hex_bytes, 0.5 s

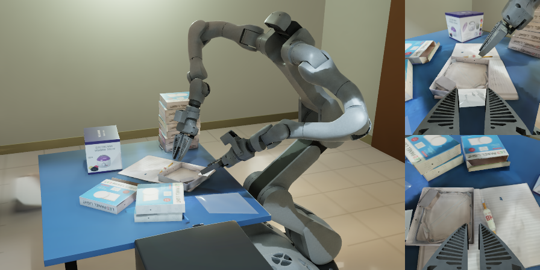R -114 795 1886, -30 87 -40, -80 -1 60, 23. L 21 801 1770, -71 59 38, 47 -1 88, 60. Camera 872, 0 34 94, 100 0 0

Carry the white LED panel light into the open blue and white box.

800800800800800800D0399D7EEA2E8958057928D9
